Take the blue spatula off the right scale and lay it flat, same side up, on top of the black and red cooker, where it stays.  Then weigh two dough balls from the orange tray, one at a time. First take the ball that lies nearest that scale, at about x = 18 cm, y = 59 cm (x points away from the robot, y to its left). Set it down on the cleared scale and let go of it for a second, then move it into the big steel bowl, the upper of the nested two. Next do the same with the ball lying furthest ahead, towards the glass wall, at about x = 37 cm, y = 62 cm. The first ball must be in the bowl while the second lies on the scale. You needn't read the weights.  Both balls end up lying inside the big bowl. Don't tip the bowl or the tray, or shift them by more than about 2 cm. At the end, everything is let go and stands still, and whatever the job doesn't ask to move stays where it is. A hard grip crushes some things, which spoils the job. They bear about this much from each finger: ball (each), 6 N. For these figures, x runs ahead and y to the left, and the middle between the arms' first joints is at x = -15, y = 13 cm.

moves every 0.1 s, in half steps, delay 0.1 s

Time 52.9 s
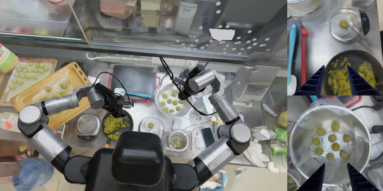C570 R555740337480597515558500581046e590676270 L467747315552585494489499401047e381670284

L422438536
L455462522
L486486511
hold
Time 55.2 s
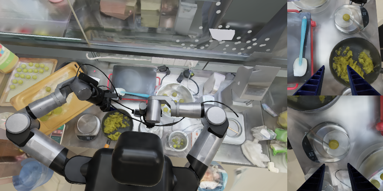C570 R509766301494600503527499596046e570677286 L457740319552585495490500400047e376667278

R513648477496500496500e482566509
R511570481e492532502
R502516496
hold
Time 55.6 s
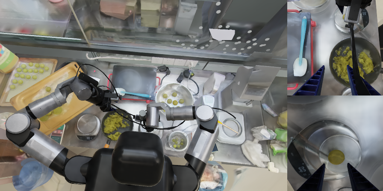C570 R510784298496600501527500596046e567685287 L457740319552585495490500400047e376667278

hold
hold
R500518500e500510500
R502546500e496528500
R504554496e496532498
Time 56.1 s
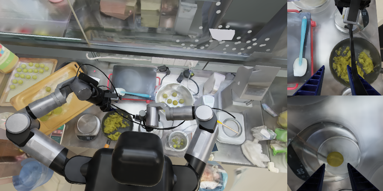C570 R510788299495600502527499596046e566687287 L457740319552585495490500400047e376667278

R504530494e500518498
R502508498
hold
hold
